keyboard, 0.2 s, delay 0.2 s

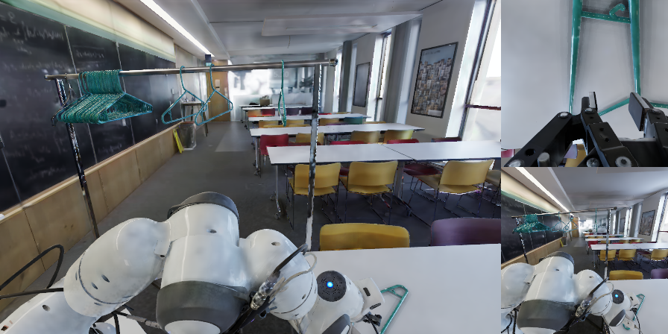R 331 694 588, 48 78 41, -73 10 67, 38. Camera 772, -1 31 95, 100 3 0

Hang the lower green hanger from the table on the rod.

> d2 f3 s6 i1 e1 x1
